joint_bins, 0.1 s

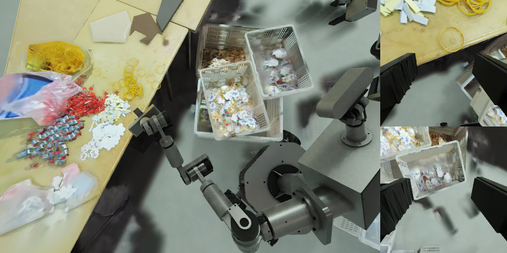R joints 157 6 -52 -112 102 132 7, 290 -523 238, 28 -4 -96, 61 -76 21, 72. L joints -12 75 -89 -76 -5 103 -17, 612 354 45, 45 -10 -89, -4 -99 10, 72. Camera 264 393 1024, 15 -16 -98, -72 -70 0

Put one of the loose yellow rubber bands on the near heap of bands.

128 128 128 128 128 128 128 255 125 132 128 136 137 116 133 255
